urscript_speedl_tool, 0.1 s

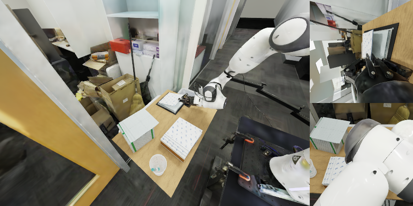R 187 646 682, -69 42 59, 32 91 -27, 16. Camera 753, -4 70 71, 100 5 0

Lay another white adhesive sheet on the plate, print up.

speedl(in_tool([0.001, 0.054, -0.005, 0.00, 0.00, 0.00]), a=5)
rq_move(139)
